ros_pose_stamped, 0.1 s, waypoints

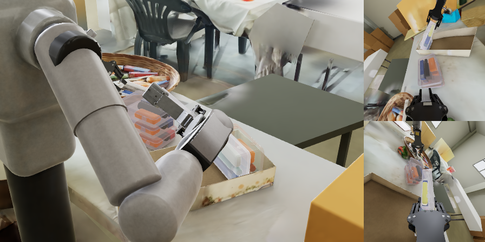R 372 -96 194, 50 77 -40, 74 -14 66, 41. L 398 259 151, 45 -64 -63, -87 -15 -47, 23. Camera -326 -899 818, 55 66 -51, 76 -64 0
right_pose: {position: {x: 0.3719, y: -0.0962, z: 0.1939}, orientation: {x: -0.519, y: -0.656, z: -0.546, w: 0.052}}
right_gripper: {position: 0.0412}
left_pose: {position: {x: 0.3975, y: 0.2588, z: 0.1513}, orientation: {x: 0.628, y: -0.647, z: 0.428, w: 0.068}}
left_gripper: {position: 0.0233}

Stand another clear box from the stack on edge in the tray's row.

right_pose: {position: {x: 0.3703, y: -0.1319, z: 0.1955}, orientation: {x: -0.594, y: -0.625, z: -0.496, w: 0.102}}
right_gripper: {position: 0.0000}
left_pose: {position: {x: 0.3978, y: 0.2590, z: 0.1510}, orientation: {x: 0.633, y: -0.642, z: 0.428, w: 0.064}}
left_gripper: {position: 0.0238}
